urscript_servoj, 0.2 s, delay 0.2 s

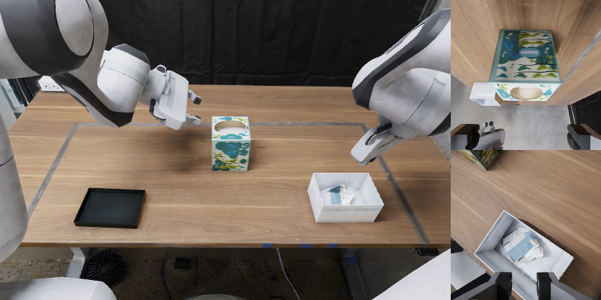R joints 16 -1 -33 -145 18 139 -22, 425 -362 176, 0 22 -97, 56 -81 -18, 22. L joints 4 26 -9 -113 -69 118 -3, 595 67 196, 2 -86 -50, 100 2 0, 77. Camera -103 17 715, 72 -3 -69, -2 -100 3
servoj([0.2708, -0.0129, -0.5820, -2.5356, 0.3226, 2.4282, -0.3788]) # right
rq_move(184) # right
servoj([0.0744, 0.4571, -0.1611, -1.9664, -1.2047, 2.0602, -0.0546]) # left
rq_move(3) # left

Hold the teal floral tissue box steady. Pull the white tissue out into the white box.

halt
